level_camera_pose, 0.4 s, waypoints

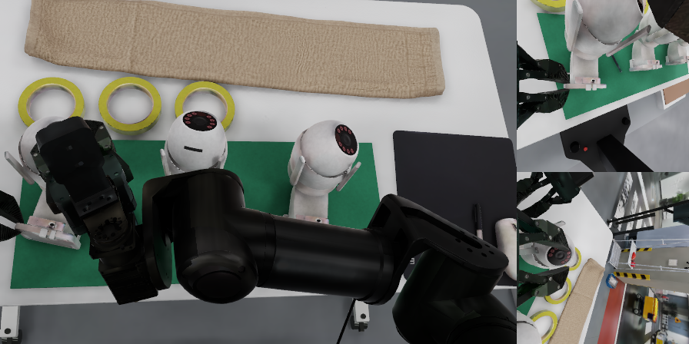R -164 648 288, -42 50 75, 87 -1 49, 33. L -254 794 198, 51 85 -11, -18 -2 -98, 10. Camera 851, 13 93 35, 99 -14 0
R459662322458550575587499549033 L436698299551585489482498402010

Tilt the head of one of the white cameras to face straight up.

R456664322458550575587499549033 L436698299552585488481498402000
